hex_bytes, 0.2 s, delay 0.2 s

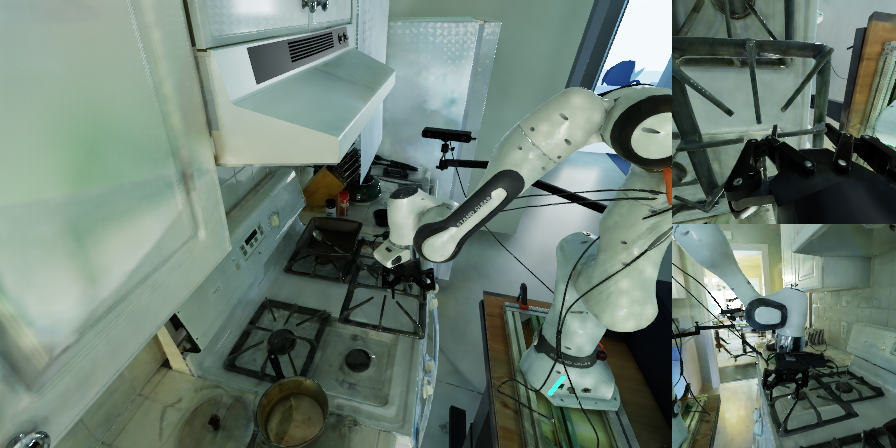R 212 714 714, 15 99 -4, 96 -15 -25, 84. Camera 803, 0 54 84, 100 0 0

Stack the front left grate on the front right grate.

94A7F38017FE80C7FE81D
